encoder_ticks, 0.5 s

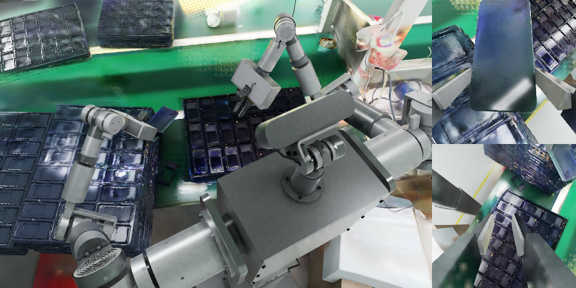R joints 153 -85 -107 -84 66 127 -47, 411 -114 309, -9 50 -86, 99 17 -1, 22. L joints -126 -78 132 -103 -46 88 4, 546 172 209, 18 -50 -84, -85 -51 11, 77. Camera -147 253 1211, 46 -23 -86, -45 -89 0
3785,1084,836,1091,2794,3488,1518,22,619,1161,3544,880,1525,3053,2097,77

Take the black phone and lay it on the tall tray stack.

3785,1084,836,1091,2794,3488,1518,22,713,1326,3432,826,1536,2956,2151,65
